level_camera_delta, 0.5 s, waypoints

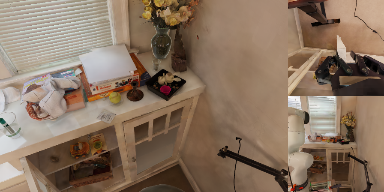R -321 879 44, 1 100 2, -85 2 -53, 53. Camera 749, 0 72 69, 100 0 0

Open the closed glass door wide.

R478495490498494501501
